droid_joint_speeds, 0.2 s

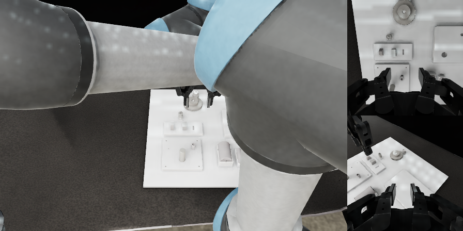R joints -231 -100 139 -126 -43 -93, 448 -302 176, 55 48 -68, 66 -75 0, 26. L joints -229 -70 98 -118 -90 -44, 488 -103 141, 0 1 -100, -7 -100 -1, 48. Camera -117 6 717, 69 -5 -72, -7 -100 0

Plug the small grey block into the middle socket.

[0.00, 0.00, 0.00, 0.00, 0.00, 0.00, 0.69, -0.15, -0.26, -0.24, 0.50, 0.00, -0.15, 0.43]
